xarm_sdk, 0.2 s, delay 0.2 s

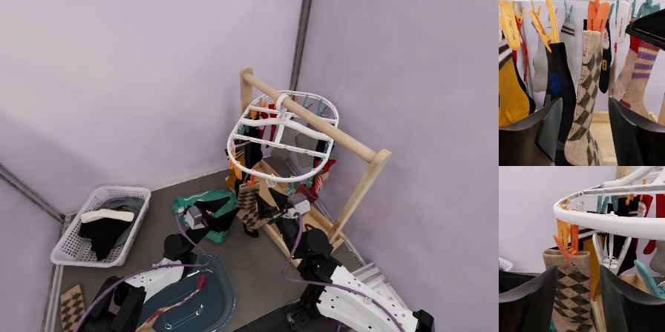R 281 -233 375, 93 9 37, 12 -99 -6, 42. L 333 -135 295, 23 -84 49, -97 -26 2, 49. Camera -59 -41 916, 63 -26 -73, -38 -92 0
right.set_servo_cartesian([280.9, -232.7, 375.1, -8.5, -68.1, -165.3])
right.set_gripper_position(413)
left.set_servo_cartesian([333.2, -134.8, 295.4, 1.8, -60.6, 103.3])
left.set_gripper_position(486)

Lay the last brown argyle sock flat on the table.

right.set_servo_cartesian([280.9, -232.6, 375.1, -8.7, -68.0, -165.1])
right.set_gripper_position(411)
left.set_servo_cartesian([330.6, -134.9, 301.8, 0.5, -58.9, 103.9])
left.set_gripper_position(492)
